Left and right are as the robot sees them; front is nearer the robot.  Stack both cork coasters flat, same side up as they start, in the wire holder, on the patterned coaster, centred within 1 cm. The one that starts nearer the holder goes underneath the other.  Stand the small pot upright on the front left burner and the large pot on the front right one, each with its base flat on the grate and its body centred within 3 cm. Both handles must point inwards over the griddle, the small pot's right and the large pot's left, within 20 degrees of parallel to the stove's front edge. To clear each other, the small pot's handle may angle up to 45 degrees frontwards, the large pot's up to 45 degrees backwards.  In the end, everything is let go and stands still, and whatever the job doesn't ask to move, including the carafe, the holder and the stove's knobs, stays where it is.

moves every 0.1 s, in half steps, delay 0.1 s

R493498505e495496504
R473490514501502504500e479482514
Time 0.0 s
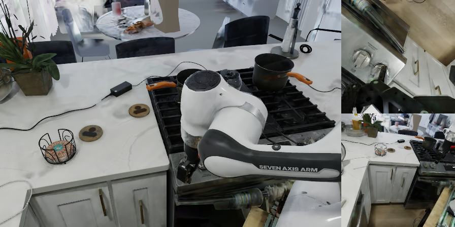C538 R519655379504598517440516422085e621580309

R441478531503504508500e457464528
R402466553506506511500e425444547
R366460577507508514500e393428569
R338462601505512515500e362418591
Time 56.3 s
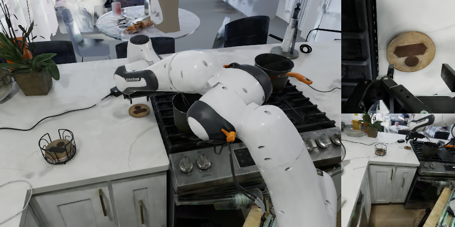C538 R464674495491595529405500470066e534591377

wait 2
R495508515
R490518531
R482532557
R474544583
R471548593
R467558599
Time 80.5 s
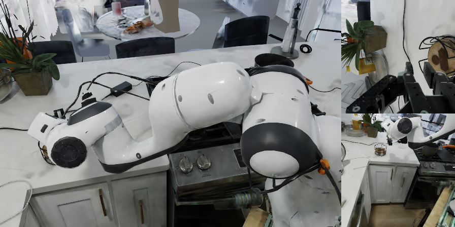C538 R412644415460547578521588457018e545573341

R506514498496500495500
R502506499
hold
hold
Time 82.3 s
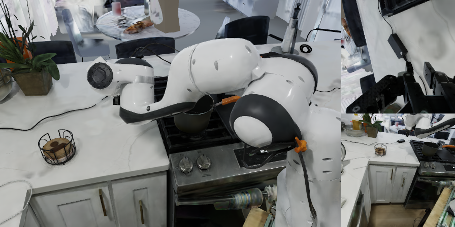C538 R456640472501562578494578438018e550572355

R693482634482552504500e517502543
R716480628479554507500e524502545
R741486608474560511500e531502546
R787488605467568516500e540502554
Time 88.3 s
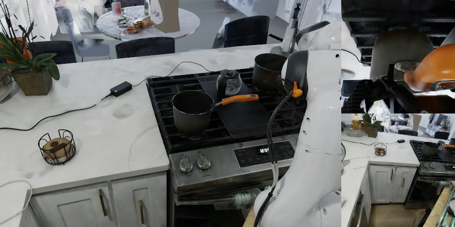C538 R635655519479571567404498472066e590574379

R511502496505502496500
R511502496505502496500
R511502496505502496500
R509502495505502496500
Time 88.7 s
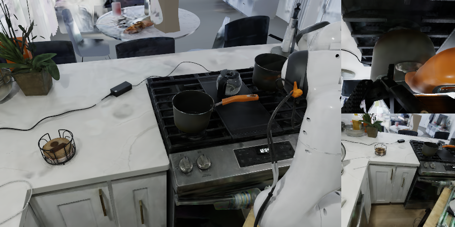C538 R635655519479570568404499472066e590574380

R506504492
R500502494
R497500492
R495500493
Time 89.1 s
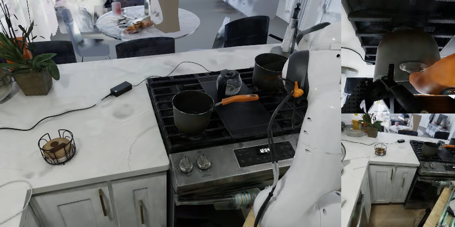C538 R637655519481569569404501473066e591574379

R495498493
R495498493
R496496495
R497496499
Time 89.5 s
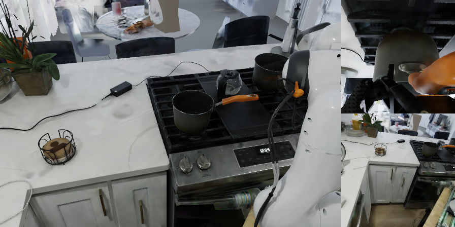C538 R636656518481569569404501473066e591574379

R500498500
hold
hold
hold
R500502500498500501460
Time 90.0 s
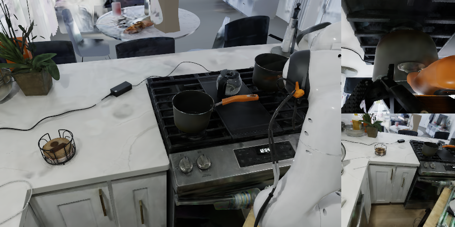C538 R636655518481569570404500473066e591574378

R500502500498500501460
R500502500498500501460
R500502500498500501460
R500500500498500501460
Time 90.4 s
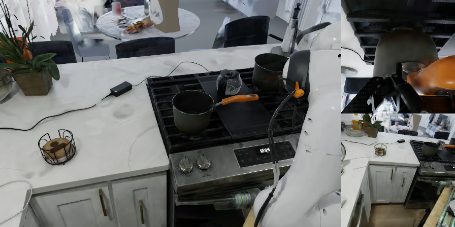C538 R636655518481569570404500473041e591574378

R500500500498500501464
R500500500498500501472
R500500500498500501474
R500492500500500500473
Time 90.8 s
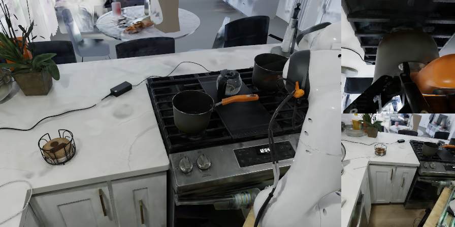C538 R636655518481569570404500473027e591574378

R500482500501500502474
R498462501503500501490
R499442503507500502490
R499432503508500504490
R499424503510500505490
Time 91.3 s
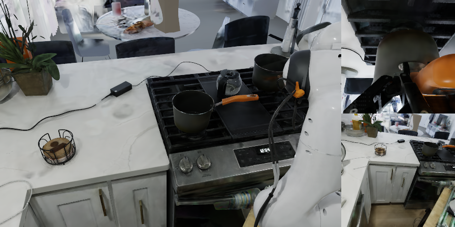C538 R636655518481570569404501473027e591573378

R497426503510500505490
R498432505510500503490
R498440505508500504490
R498446505508500504490
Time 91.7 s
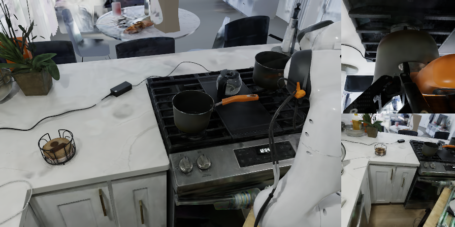C538 R636652517481569570404501473027e591573377

R498450505508500504490
R498450505508500504490
R498452505508502504490
R498462507505502502490
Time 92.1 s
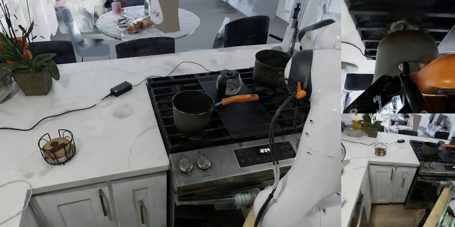C538 R636649517480568571404501473027e591572376

R498478507
R498494507
R500506506
R500510506
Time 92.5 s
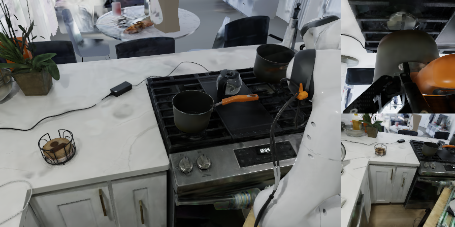C538 R636644517480566572404500473027e590571374

R502510506
R504510505
R504508505
R506504504
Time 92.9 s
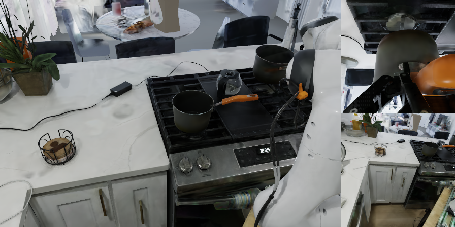C538 R635645517480567572404500473027e590571374

R504500505
R504496505
R501496504
R501498504
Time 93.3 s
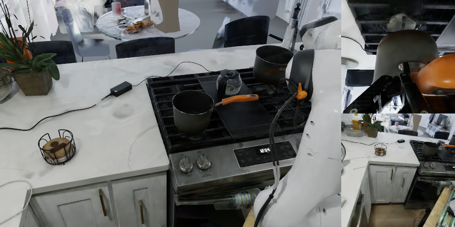C538 R636646518480567572404500473027e590572375

R501500502
hold
R494500496500508500490
R486496490500516500490
R470494481502530499490
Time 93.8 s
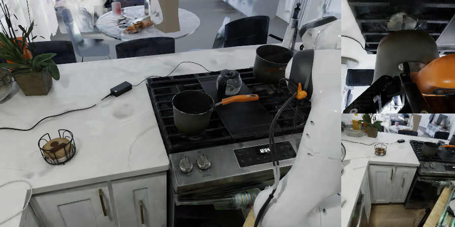C538 R636645519481567572403500475027e590572375

R454492465500540500490
R440490449500546500490
R431486437500548500490
R438484439500540500490
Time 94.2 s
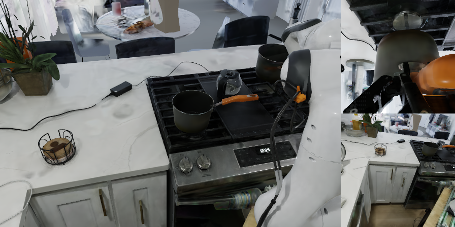C538 R632645519497567574400500496027e587570372

R450486441502534499490
R463488449502526499490
R473488454502524499490
R477490459503522497490
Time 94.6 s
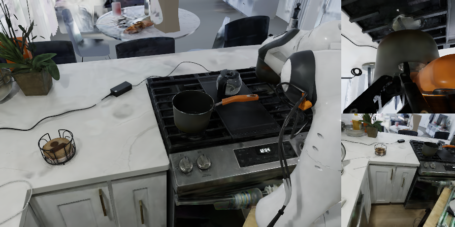C538 R624643515510567573401499514027e584568367

R478488461503522497490
R475488464506520498490
R472488468506520500490
R472488469506518500490
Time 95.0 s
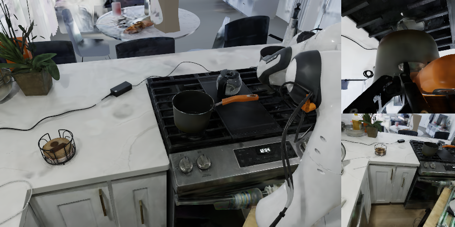C538 R622643513519568571403501525027e585567363

R476488473506518500490
R473488471504524499490
R471486472502530499490
R465480478501538497490
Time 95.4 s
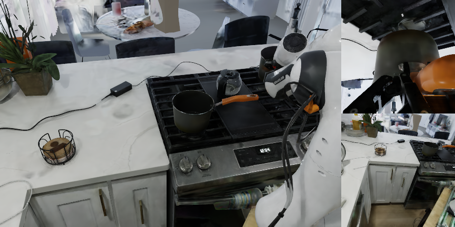C538 R618643511527567569407500537027e586566361

R462474484501542497490
R462474488502546495490
R461474490502548495490
R464478494500548494490
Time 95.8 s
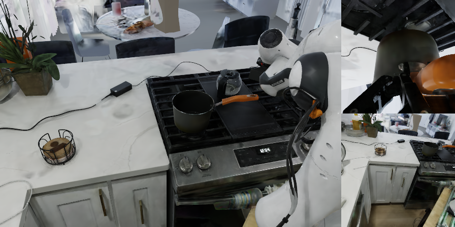C538 R612642509541568561418498557027e584566359

R468480494499548492490
R475484500499548492490
R479490505497550492490
R482496510497550492490
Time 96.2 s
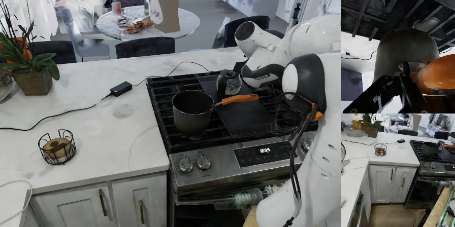C538 R606640507555567549436497576027e581566361

R485502512495550493490
R489504512495550493490
R493508511494550494490
R498510507494552494490
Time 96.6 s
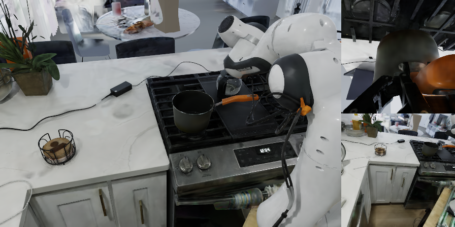C538 R603639508566568533458497591027e577569370

R503512503492552494490
R509520495492552494490
R512526487492550494490
R519536474492546496490
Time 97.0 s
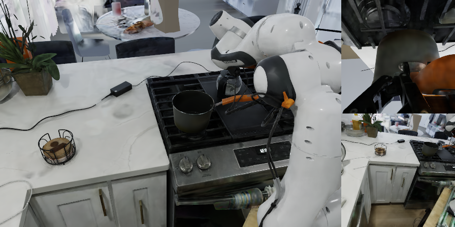C538 R603641507571569514484497599027e573575380

R524544466492542496490
R523534469490530497490
R522534473490520495490
R519532476490512495490
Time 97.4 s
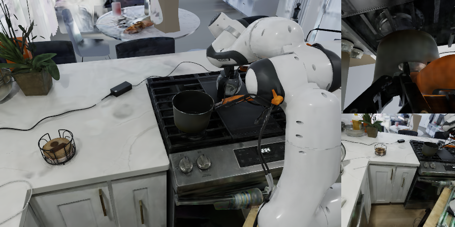C538 R604647504571570500504496600027e571579387

R517530477492508494490
R515530478490506495490
R515528478490504495490
R516526480490502495490
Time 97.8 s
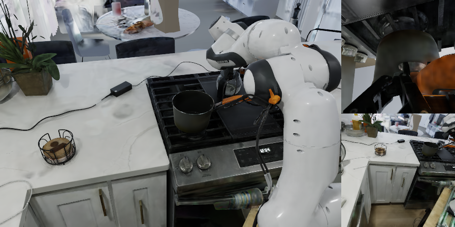C538 R605651504571570497508496600027e571581389

R516522480490500495490
R514522480490500495490
R514522480490498495490
R514522480490498495490
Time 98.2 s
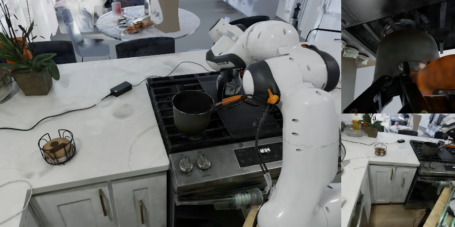C538 R605653504571570496509497600027e570582390

R514522480492498494490
R514520480492498494490
R514516480492498496490
R513514483492498496490
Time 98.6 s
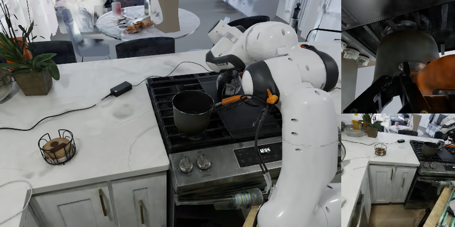C538 R605655503572570495510497599027e570582390

R513512483492496496490
R513512483492496496490
R513512483492496496490
R514510485492496496490
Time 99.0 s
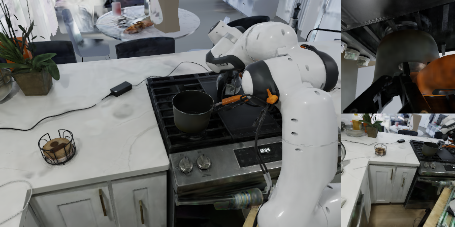C538 R605655503572569495510497599027e570582390

R512508485492496496490
R510506486493496498490
R505506490
R502504489
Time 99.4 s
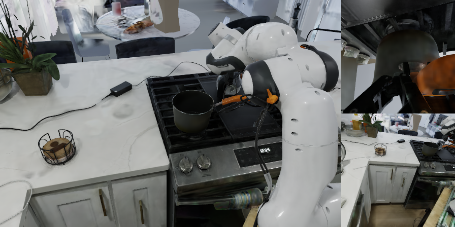C538 R606656503573568494509499600027e570582390

R502504489
R503504490
R503504490
R503504490
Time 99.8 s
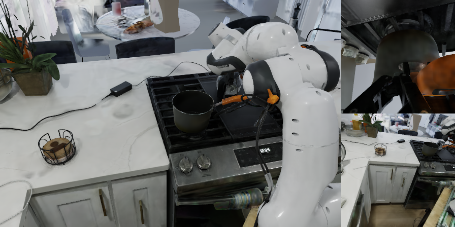C538 R606656502573568495507499600027e570582390

R503504490
R503504490497504499540
R503504490497504499540
R503504490497504499540
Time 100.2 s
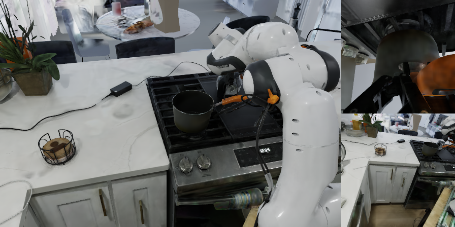C538 R606655502573568495508500600031e570581389

R496506499501502502540
R489496504501500502540
R486484507501500502534
R477458508502500506525
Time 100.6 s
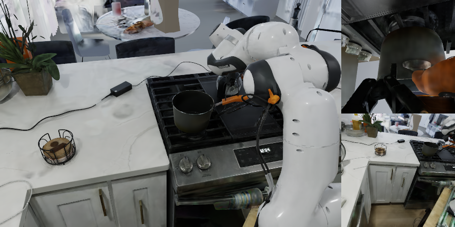C538 R608655500574567493509501600064e571581389

R467432509501500508518
R448396514504500524509
R428372517505500539500
R424370518505500545500
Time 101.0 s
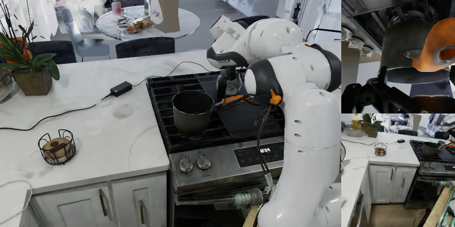C538 R605646500571570493509501600085e571580387

R426376519505500545500
R446420521505498532500
R464462523503498520500
R476494521500500511500
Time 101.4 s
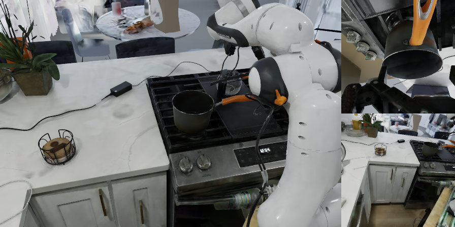C538 R598629500558581495509500600085e572578384

R479508520499500509500
R479508520500500506500
R480506522501500508500
R484500520
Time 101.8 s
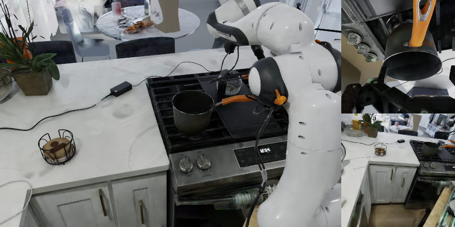C538 R597629500556583494508501600085e572578385

R490494519
R494488513
R496488508
R499492503
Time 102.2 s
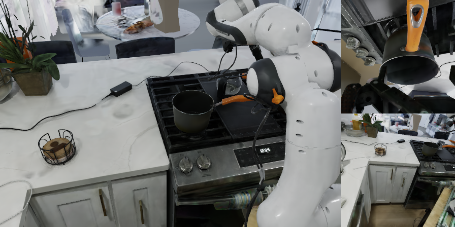C538 R595630502554584495509501600085e572580387

R499496498
hold
R501502497
R501502497
hold
hold
R501502497
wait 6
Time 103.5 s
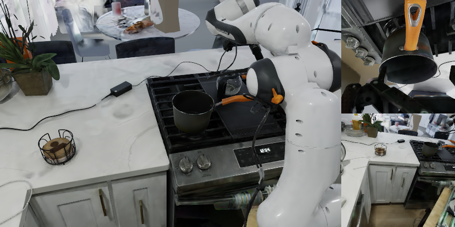C538 R595629503554584495509501600085e572580388

hold
hold
hold
hold
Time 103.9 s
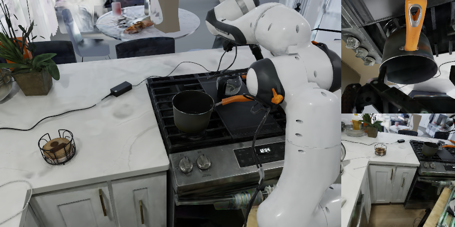C538 R595629502554584495509501600085e572580388

hold
hold
hold
hold
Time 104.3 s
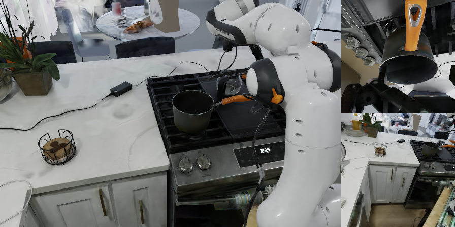C538 R595629502554584495509501600085e572580388

hold
hold
hold
hold
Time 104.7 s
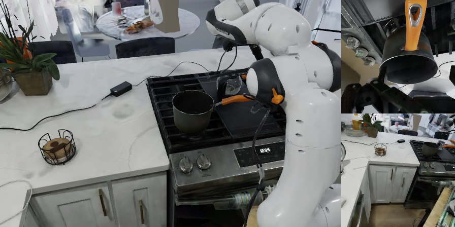C538 R595629502554584495509501600085e572580388

done
